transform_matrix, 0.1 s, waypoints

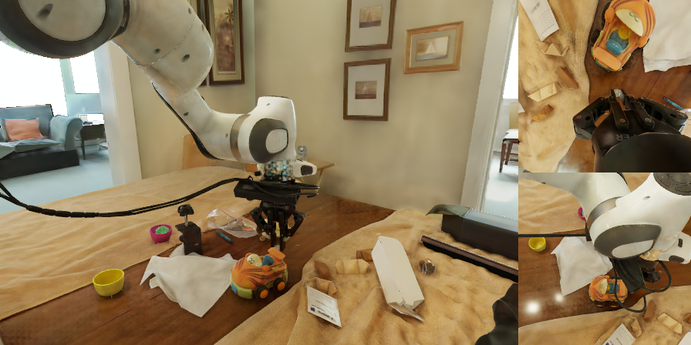R 700 57 40, 2 -1 -100, -43 90 -2, 18. Camera 203 -447 417, 63 73 -27, 75 -66 -1
matrix: -0.903 -0.430 0.015 0.700 -0.430 0.903 -0.012 0.057 -0.008 -0.018 -1.000 0.040; gripper: 0.018

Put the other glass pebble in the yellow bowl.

matrix: -0.901 -0.434 0.000 0.690 -0.434 0.901 -0.001 0.060 0.001 -0.001 -1.000 0.056; gripper: 0.000
